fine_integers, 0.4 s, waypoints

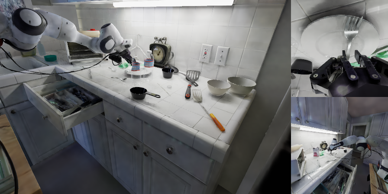R 910 72 47, 56 -13 -82, 20 98 -1, 30. Camera 140 -759 396, 64 60 -47, 69 -73 1
91029,7204,4718,2514,25201,-961,3032

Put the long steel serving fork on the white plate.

84348,9761,7926,-169,25595,51,3633
